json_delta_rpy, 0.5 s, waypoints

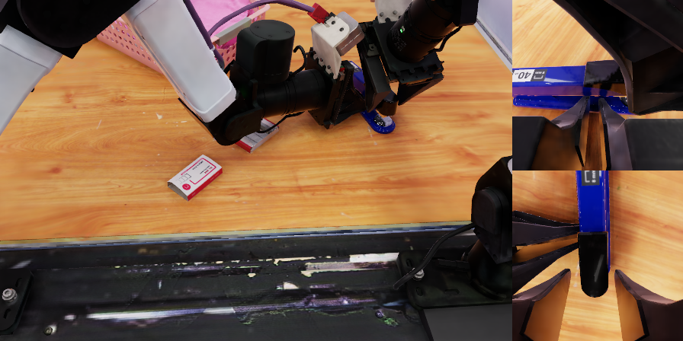R 275 -249 50, 47 13 -88, 25 -97 -1, 48. L 303 -222 25, 34 -94 -11, -94 -34 2, 8. Camera -218 -27 437, 68 -4 -74, -6 -100 0

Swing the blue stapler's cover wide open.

{"right": {"position": {"x": 0.0, "y": -1.6, "z": -0.1}, "rotation": {"roll": 0.0, "pitch": 0.0, "yaw": 1.3}, "grip": 0.34}, "left": {"position": {"x": -2.0, "y": 2.8, "z": -8.7}, "rotation": {"roll": 1.6, "pitch": 0.9, "yaw": -0.4}, "grip": 0.09}}
